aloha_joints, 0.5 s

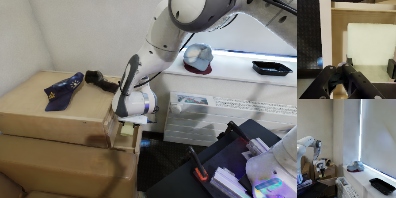R joints 14 68 6 -102 27 177 23, 559 183 -171, 9 15 -98, 59 79 17, 57. Camera 61 409 485, 63 -45 -63, -53 -84 6
[0.248, 1.187, 0.099, -1.781, 0.467, 3.089, 0.403, 0.64]

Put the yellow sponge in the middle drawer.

[0.206, 1.420, 0.143, -1.579, 0.457, 3.148, 0.347, 0.19]
